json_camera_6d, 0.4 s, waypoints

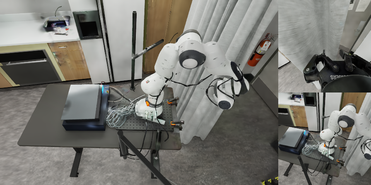R 701 -44 1236, 54 -36 76, 81 45 -37, 64. Camera 1155, 0 -64 -77
{"arm": {"position": [0.701, -0.044, 1.236], "rotation": [0.211, -0.817, -0.537, 0.812, 0.452, -0.369], "gripper": 0.064}}

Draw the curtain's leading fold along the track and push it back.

{"arm": {"position": [0.709, -0.043, 1.245], "rotation": [0.237, -0.823, -0.517, 0.795, 0.470, -0.384], "gripper": 0.063}}
